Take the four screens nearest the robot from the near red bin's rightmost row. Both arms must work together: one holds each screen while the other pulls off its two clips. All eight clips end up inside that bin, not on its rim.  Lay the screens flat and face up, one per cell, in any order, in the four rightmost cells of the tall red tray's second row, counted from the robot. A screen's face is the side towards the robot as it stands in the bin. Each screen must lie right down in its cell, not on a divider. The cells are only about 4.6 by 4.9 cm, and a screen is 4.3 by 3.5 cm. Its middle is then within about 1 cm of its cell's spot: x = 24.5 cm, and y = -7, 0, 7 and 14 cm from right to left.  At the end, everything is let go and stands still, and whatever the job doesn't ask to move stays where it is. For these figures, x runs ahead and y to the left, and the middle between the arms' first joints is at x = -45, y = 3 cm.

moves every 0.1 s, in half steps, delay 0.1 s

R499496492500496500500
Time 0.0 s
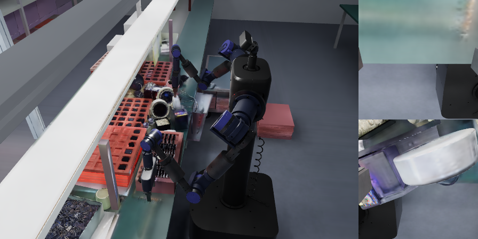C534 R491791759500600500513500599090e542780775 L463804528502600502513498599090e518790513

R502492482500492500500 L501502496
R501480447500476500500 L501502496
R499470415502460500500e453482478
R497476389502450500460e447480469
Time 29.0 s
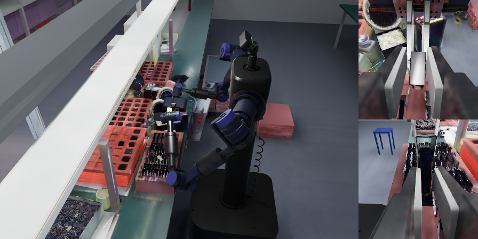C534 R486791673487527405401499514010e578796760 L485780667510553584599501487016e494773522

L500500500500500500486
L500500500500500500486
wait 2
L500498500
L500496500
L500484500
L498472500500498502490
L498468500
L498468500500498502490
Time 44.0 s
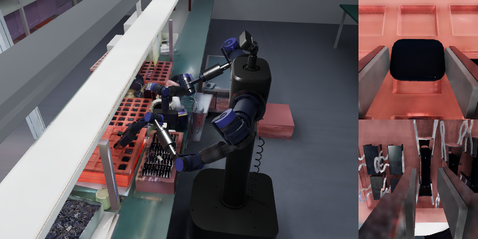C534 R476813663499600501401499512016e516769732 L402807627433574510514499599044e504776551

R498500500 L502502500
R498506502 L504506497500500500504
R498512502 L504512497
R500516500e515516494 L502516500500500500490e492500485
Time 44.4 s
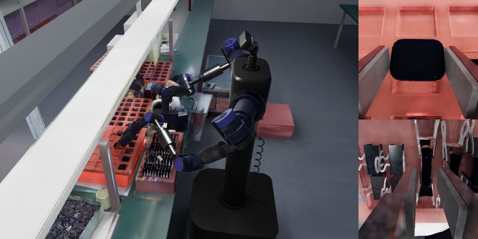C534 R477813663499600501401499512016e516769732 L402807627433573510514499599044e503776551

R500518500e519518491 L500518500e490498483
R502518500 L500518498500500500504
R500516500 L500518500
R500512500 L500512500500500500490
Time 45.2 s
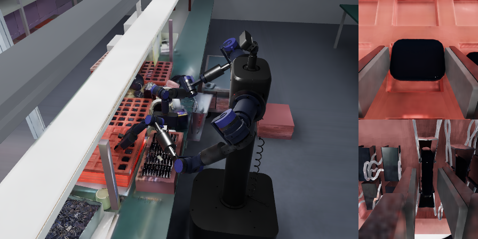C534 R476818664499600501401499512016e519772731 L402812627433573510514499599044e503776549

R500502500500500500484 L502500500500500500509
R500500500500500500491
R500500500500500500491
R500500500500500500491
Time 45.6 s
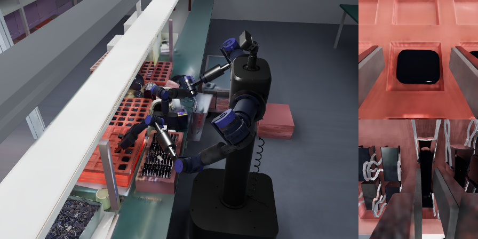C534 R476818664499600501401499512010e519772731 L402812627433574510514499599053e503776549

L502494500
L504488499
R500482500e505502489 L516466500500502502500e488496485
R500462500e500496484 L526446499500504502500e488496483
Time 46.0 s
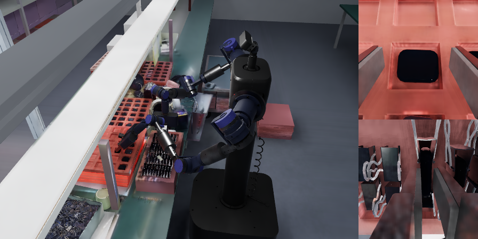C534 R476817664499600502401499512010e519772731 L404808627433573511514499599053e503777547

R500442500496500501491 L546442500500520502500
R500428500 L567446503503534504500
R505442505476500503491 L589452500505548505500
R509458509458502506491 L605450502505562507500
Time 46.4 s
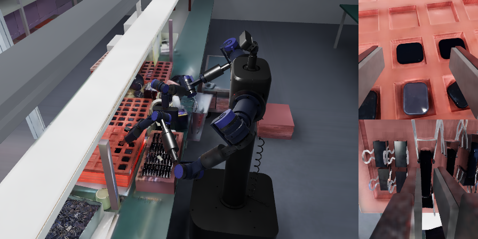C534 R477803662498600491401498511010e521773733 L418795627435570529539498592053e504780535

R515472520442502506491 L611450503505564509500
R517476522428502508491 L612450507507564509500
R520480528426504508491e644580594 L608458524507562505500
R520478526424502508491e659570573 L604464538507558505500e502498455
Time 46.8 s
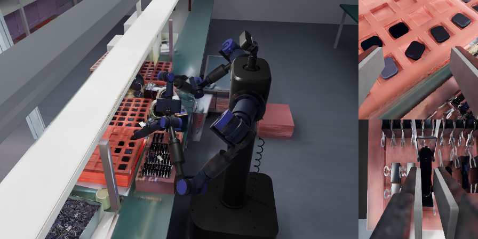C534 R480798666493587451401499512010e536784749 L440786629450565557575499567053e507783518

R522478525424502506491 L603472559509556505500e502500482
R522478527424504506491 L603480573510556501500
R519482524436504505491 L601480577510554501479
R517484518448502503491 L599480579510554501479
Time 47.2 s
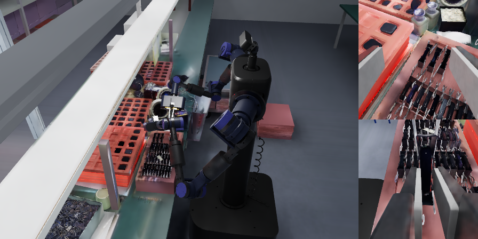C534 R484792671488546412401498513010e567795759 L463780643479559578596498528046e505781513

R509490509470502502491 L595482574510550501494
R503496504488502500491 L586482569510546501500e484492547
L559488547506532501500e493498541
L534490528504516499500
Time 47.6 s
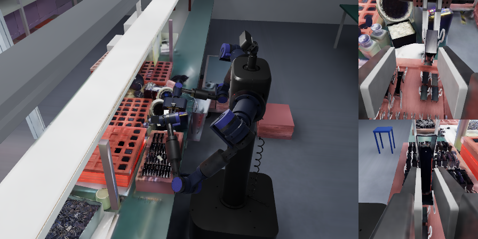C534 R486791673487527405401500514010e578797756 L484776659509553585599499490034e500778519

L514496512502508500500
L504498503
L500500500
hold
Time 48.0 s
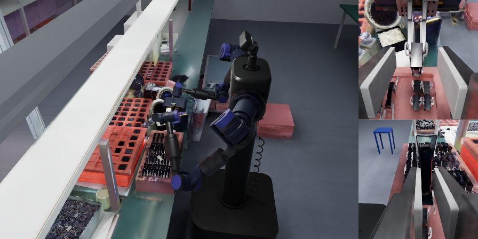C534 R486791673487527405401500514010e578797756 L485776660512552584599499486034e500778522

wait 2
L501504506
L502506512
L503516526500500502500
L505524538
L506518527
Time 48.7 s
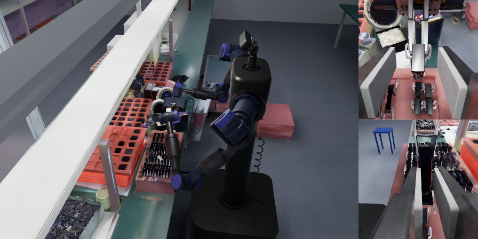C534 R486791673487527405401500514010e578797756 L485778663511553584599500487034e500778524

L502510516
L501504508500498502467
L502500502500498502467
L500500500500500500486
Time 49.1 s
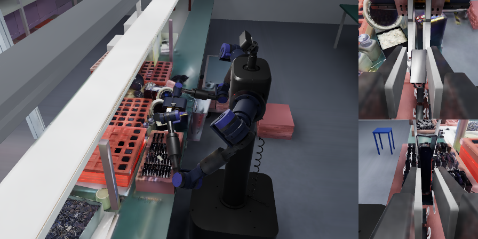C534 R486791673486527405401500514010e578797756 L485780666510553584599502487015e501779526

L500500500500500498486
L500500500500500500486
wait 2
L500498500
L498496500
L498484500
L498472500500498502490
L498468500e500500516
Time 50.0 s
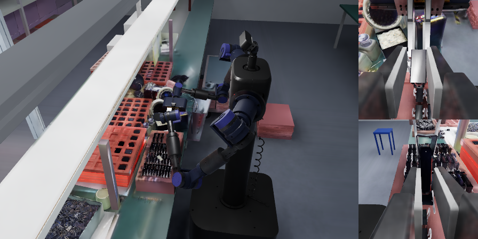C534 R486790673487526404401499514010e578797756 L485779666510553584599502487015e501779527

L498468500500498502490e500500518
L498474502
L500484500
L500490500
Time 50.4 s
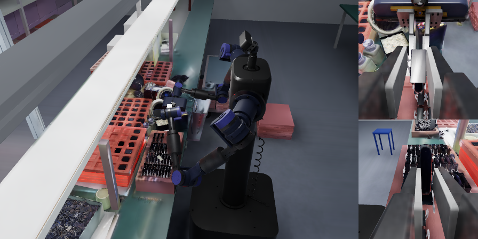C534 R485790673486527405401499514010e578797756 L485773666509553584599502488015e500778529

L498492500
L485506476
L474520453
L466560446
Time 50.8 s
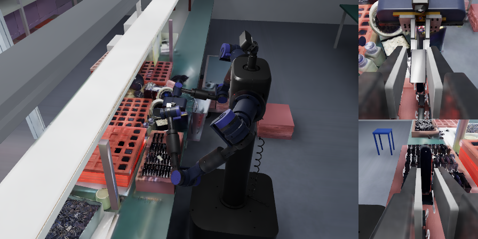C534 R485790673486527405401499514010e578797756 L482773663509552585599503488015e501779526

L465596446500500498490e543530444
R500500500498502488491 L482620474497502494490e553534471
R500500500497506478491 L499630504499502494490
R500498500493514448491 L505608522
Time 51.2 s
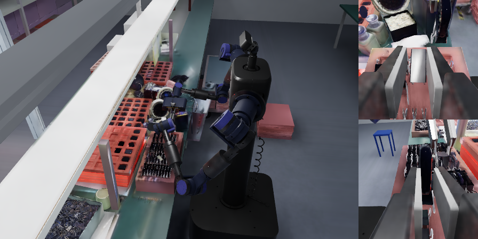C534 R485790673487527405401506516010e578797756 L476793656510553584599502487015e507783519

R502500500489522419491 L508584529
R500500500487526407491 L507558537
R500498500486528399491 L508542543
R500498498486528399491 L506534544
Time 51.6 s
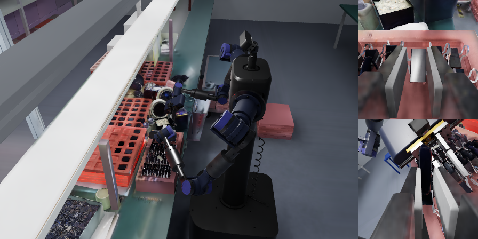C534 R485790673487527405438573529010e578798752 L478812664511553584599500487015e513787523

R500500498487528401491e499504464 L505532540
R500500500484528399491e499504460 L503520526
R500498500484528399491 L504510514
R500498498486526399491 L501504506500502498514
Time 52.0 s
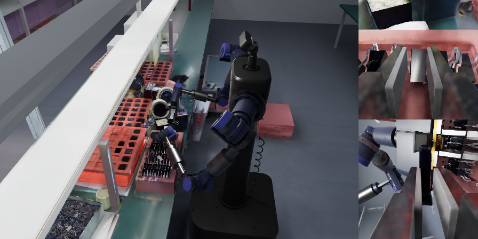C534 R485790673487527404507596526010e578798746 L479816670511553584599500487015e514787528

R500500498486526399491 L500500502500502498507
R500500500486528399491 L498498498e506504503
R500498500486528399491 L499498496e508504501
R500498498487526403491e496500456 L498472470
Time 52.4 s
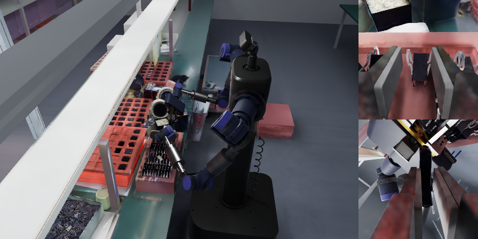C534 R486791673488526404586551503010e577798740 L479816670512552584599500486023e513787528

R500498498487526407491e496498454 L493448446
R500498498489518437491 L493420436500498502510
R500500500493510465491 L499394436500500502510
R500500500498506482491 L514382470
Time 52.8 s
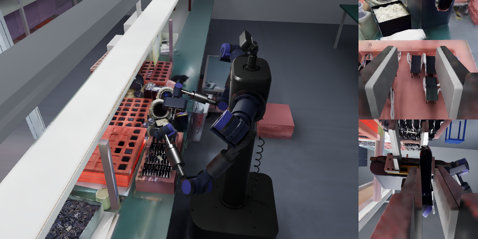C534 R486791673488525404599501487010e577798734 L480799658512552584599500486033e511786523

L525374505
L524398515e480488543
L518426514e488492544
L509460509
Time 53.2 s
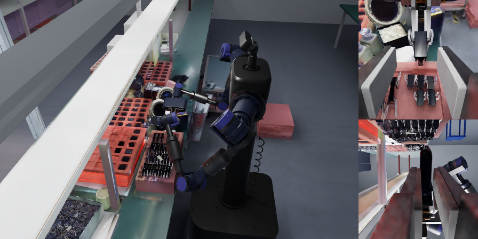C534 R486791673487525404599500487010e577798733 L484778659512553584599500486033e506783525

L501486504
hold
hold
hold
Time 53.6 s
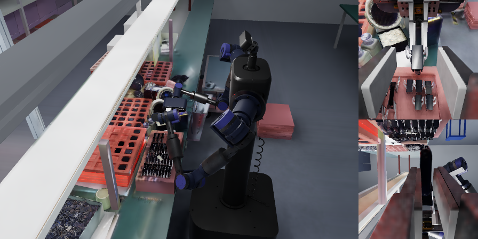C534 R486791673487525404599500487010e577798733 L484776660512552584599501486033e506782528

hold
L501504504
L501510510
L505518524
L505526536500498502500
L504520528
L504512516
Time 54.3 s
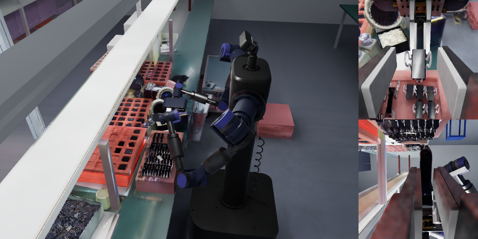C534 R486791673487525404599500487010e577798733 L485780665511553584599501487033e507783530

L503504508500500500468
L500500502500500500468
L500500500500500500486
L500500500500500500486
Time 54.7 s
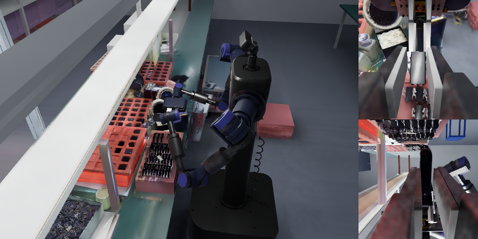C534 R486791673487526404599500487010e577798733 L485780666510552584599501487015e508783531

L500500500500500500486
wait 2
L500498500
L500496500
L498484500
L498472500500498502490
L498468502e498496516
L498468502500498502490e498496518
L498474502
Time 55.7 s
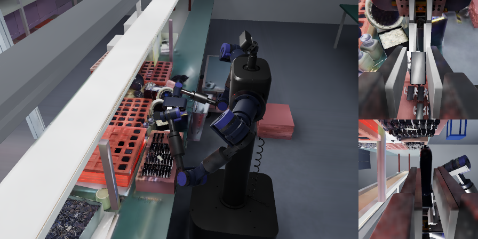C534 R485789672487524404599502487010e576798733 L485778666509554583599502488015e507783533

L498478502
L500490500
L500492498
L487504480
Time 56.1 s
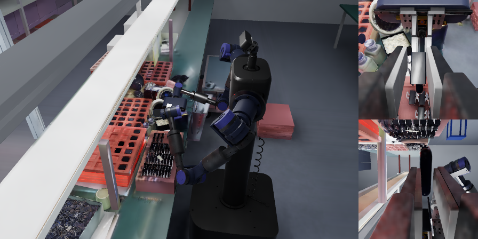C534 R485790673487525404599501487010e576798733 L484773666508553584599503489015e506782534

L476516459
L469552448
L466584444
R500500500501498506491 L480610470499502496490
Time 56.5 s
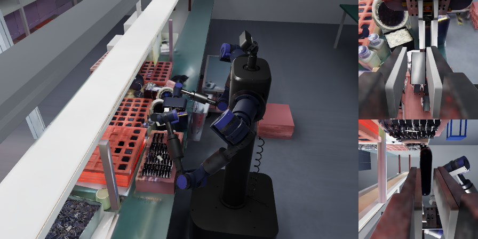C534 R485790673487525404599501487010e576798733 L480779659509552585599503488015e508784527

R500500500502496512491 L496624499499502494490e551528491
R500500500505488540491 L503614510e549526507
R500500500509482565491 L504600516499502496490
R500500500511478579491 L504580516
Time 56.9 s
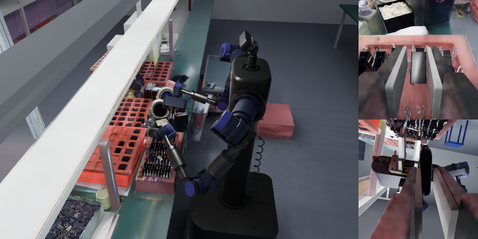C534 R485790673487525404597525494010e576798735 L477804657511553584599501487015e517789523

R500500500512476591491 L504558516
R500500500513474595491 L502538512
R500502500513474595491 L501524506
R500502500511478585491e502500512 L501510504
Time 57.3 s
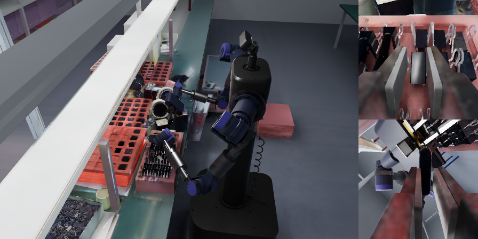C534 R485790673488526404555582515010e577798740 L477815660511553584599500487015e519790524

R500500500511480579491e501500508
R500500500507486552491 L502500500500500500514
R502500500503492526491 L500500498500500500507
R500500500502496512491 L503466492500500500534
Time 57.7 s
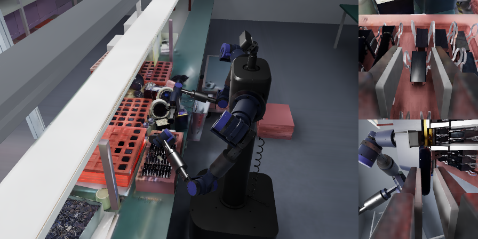C534 R485790673487526404506597525010e577798743 L477816660511552584599500487024e519790525

L504428485500500500532
L518382500500500502515
L532346514e477488541
L524392517e486492544
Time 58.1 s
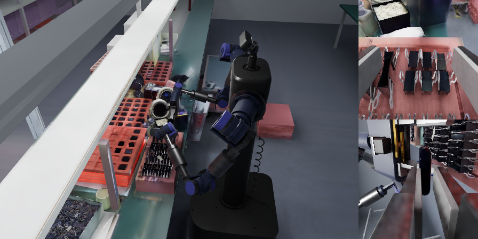C534 R485790673488526404503597526010e577798743 L483793660512553584599499487057e517789526

L519446520
L509478509
L502494502
hold
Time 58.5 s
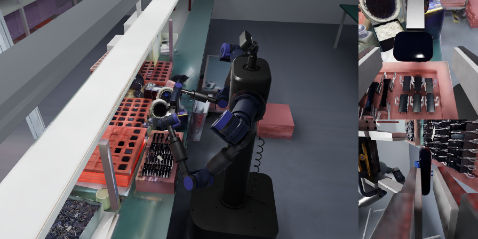C534 R485790673488526404503597526010e577798743 L485786662512553584599500486057e515788531

hold
L501502506
L499506510
L501512522
L503518536500502500500
L502516532
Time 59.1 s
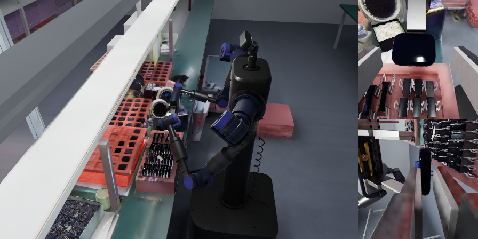C534 R485790673488526404503597526010e577798743 L485789667512553584599500486057e515788533

L501512524
L500506512
hold
L500500500500500500480
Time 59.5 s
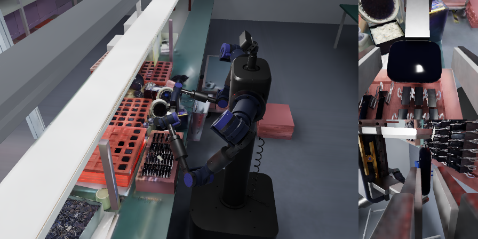C534 R485790673488526404503597526010e577798743 L485790670512553584599500486057e515787536

L500500500500502500480
L500500500500500500493
L500500500500500500493
L500502500500500500493
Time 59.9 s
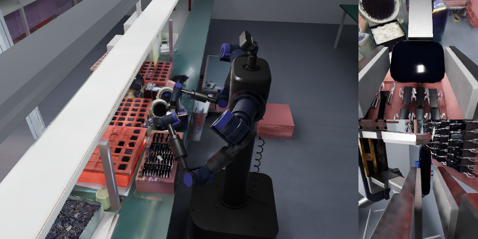C534 R485790673488526404503597526010e577798743 L484790670512553584599500486044e515787536

hold
hold
R500500500500500500514
R500500500500500500513
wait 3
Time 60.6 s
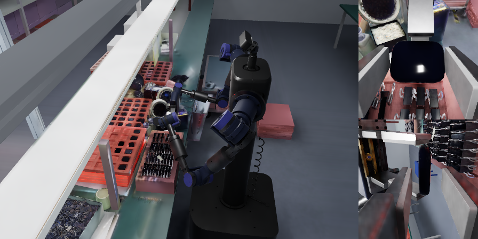C534 R485790673488526404503597526023e577798743 L484790670512553584599500486044e515787536

hold
R502496512
R503494522
R505490536
R506488548
R505492538508492511500 L477502497498488498490
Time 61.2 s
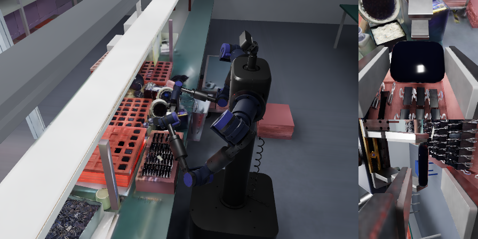C534 R486788680488526404504597526023e576798748 L484790670512553584599500486044e516787537

R503498524513486520500 L457506496496476497490
R502498528519476534500 L426508492494458497504
R505498536526466545500 L400512489491444495500
R504496542531464548500 L391514488491438495490
